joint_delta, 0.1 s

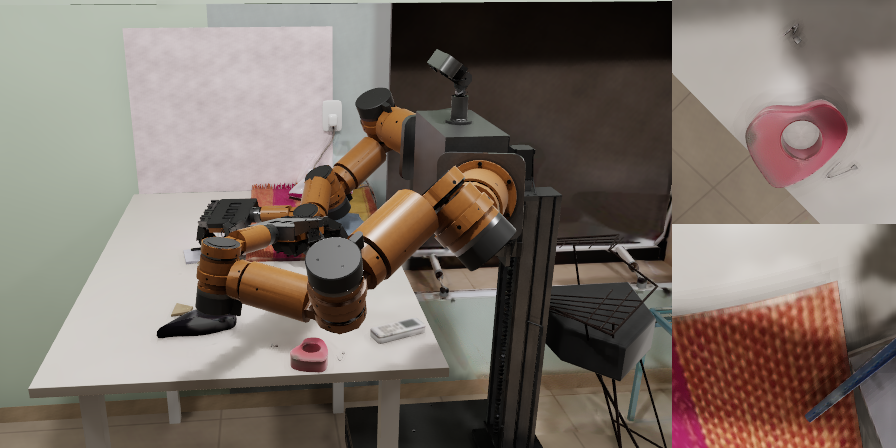R joints 156 -104 4 40 -13 -97 -87, 578 -169 20, 1 -5 -100, -57 82 -5, 12, tips -97 -83 140, -84 -95 136, -55 -105 136, -38 -90 41, -19 -109 34. L joints -135 -39 -58 72 -147 -99 -104, 307 320 167, -31 24 -92, -3 -97 -24, 136, tips -93 52 164, -169 196 129, -145 219 126, -37 91 42, -19 109 34. Camera 435 1773 820, -10 -93 -34, -99 11 0

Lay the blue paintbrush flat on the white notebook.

R496509506514496487499499t499499499i500499500m500500500r500500500l500500500 L500500500500500500500499t500501500i500500500m500500500r500500500l500500500
